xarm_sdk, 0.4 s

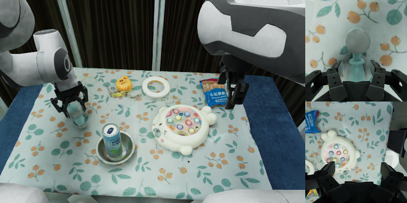R 328 -238 311, 0 1 -100, -100 -2 0, 85. L 475 259 33, -17 -10 -98, -55 84 1, 53. Camera -94 -39 752, 66 -1 -75, 1 -100 3
right.set_servo_cartesian([328.4, -238.3, 310.8, 179.9, 0.5, -88.7])
right.set_gripper_position(850)
left.set_servo_cartesian([474.9, 258.7, 33.4, 179.4, -11.1, -146.7])
left.set_gripper_position(527)

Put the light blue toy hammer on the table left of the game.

left.set_servo_cartesian([480.7, 262.4, 87.3, 179.3, -11.1, -146.7])
left.set_gripper_position(551)
